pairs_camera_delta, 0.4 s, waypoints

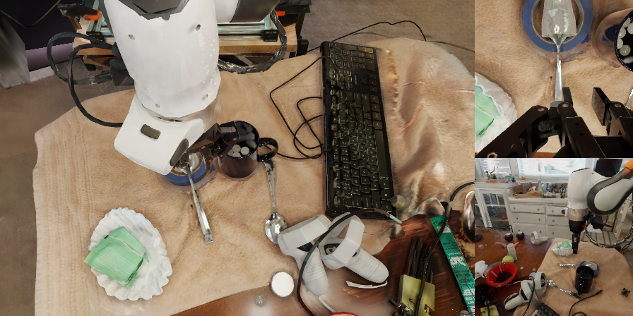R -65 12 542, -2 43 90, 96 -26 14, 28. Camera 641, 1 -45 -89

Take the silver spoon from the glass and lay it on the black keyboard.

position x=-10 y=+40 z=+36 rotation rx=-0.7 ry=-1.1 rz=-1.9
